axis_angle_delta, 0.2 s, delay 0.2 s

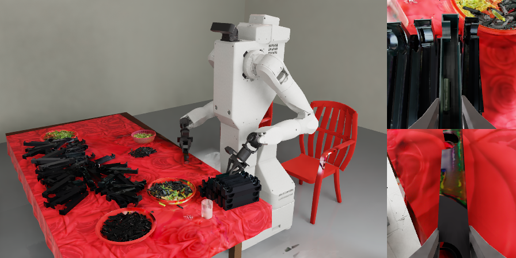R 242 -235 19, 38 66 -64, 87 -50 0, 29. L 326 310 120, 66 -11 -74, -17 -99 -1, 22. Camera 1347 1508 926, -52 -78 -34, -83 56 0

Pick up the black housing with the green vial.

right position: 0.0 0.1 0.5; rotation: 0.83 -0.56 -0.01 0.1; gripper: 0.0
left position: 0.2 0.0 0.0; rotation: -0.01 -0.39 -0.92 0.3; gripper: 3.3
